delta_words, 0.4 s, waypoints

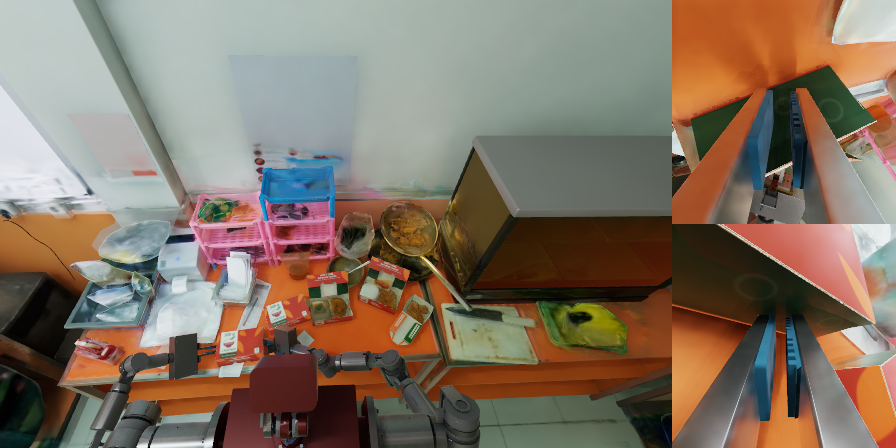R -260 1258 464, -74 56 37, -10 -64 76, 6. L -464 1252 429, 63 66 41, -15 -42 90, 10. Camera 1282, 1 75 66, 100 -2 0

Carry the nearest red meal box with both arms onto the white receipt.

R right 9 up 3 near 6 tipnear 1 ccw 1 open 1 L left 10 up 7 near 6 cw 1 open 5
